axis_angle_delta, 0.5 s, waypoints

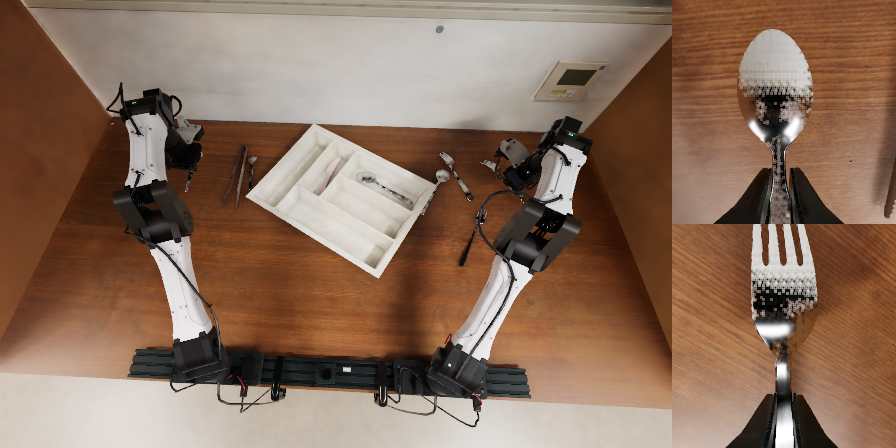R 522 -487 56, 32 5 -95, 54 -83 14, 9. L 507 416 78, 13 2 -99, -10 -99 -3, 10. Camera -29 -22 819, 45 2 -89, 5 -100 0

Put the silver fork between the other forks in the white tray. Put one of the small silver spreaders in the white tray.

right position: -1.0 7.4 5.2; rotation: -0.02 -0.44 0.90 6.0; gripper: 0.0
left position: 0.5 -4.7 3.0; rotation: 0.06 -0.25 -0.97 5.8; gripper: 0.0
